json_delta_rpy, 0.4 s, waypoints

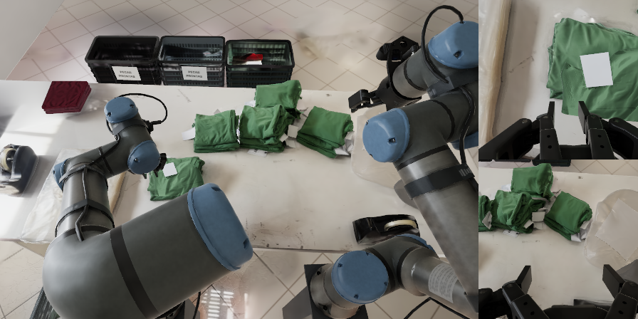R 371 -323 413, 44 0 -90, 2 -100 1, 88. L 361 310 132, 1 1 -100, 17 -99 0, 32. Camera -145 42 953, 56 -3 -83, -4 -100 1

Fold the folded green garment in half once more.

{"left": {"position": {"x": 1.7, "y": 0.0, "z": -52.8}, "rotation": {"roll": 0.0, "pitch": 0.8, "yaw": -0.5}, "grip": 0.35}}
